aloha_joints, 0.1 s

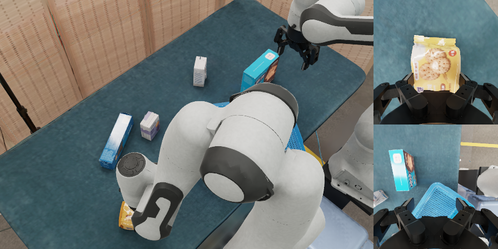R joints 1 -40 1 -154 -1 113 46, 327 -247 300, -2 -2 -100, -100 -1 2, 85. L joints -8 6 26 -161 -10 166 120, 348 375 43, 0 1 -100, -67 74 0, 85. Camera -54 565 1174, 41 -38 -83, -68 -73 0
[-0.146, 0.103, 0.450, -2.812, -0.175, 2.902, 2.093, 1.00, 0.013, -0.695, 0.012, -2.687, -0.015, 1.969, 0.799, 1.00]

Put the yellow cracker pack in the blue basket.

[-0.115, 0.150, 0.395, -2.802, -0.282, 2.935, 2.172, 0.98, 0.013, -0.695, 0.012, -2.687, -0.015, 1.969, 0.799, 1.00]
